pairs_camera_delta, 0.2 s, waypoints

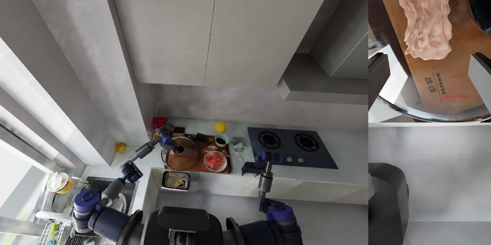R 504 408 1209, -1 64 77, 100 6 -5, 90. L -113 250 1359, 14 59 79, 92 21 -32, 60. Camera 1311, 1 -64 -77

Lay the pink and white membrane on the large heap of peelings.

R: position x=+1 y=-2 z=+1 rotation rx=+0.0 ry=+0.0 rz=+0.0 | L: position x=+0 y=+3 z=+3 rotation rx=+0.0 ry=-0.1 rz=+0.2 grip=+1
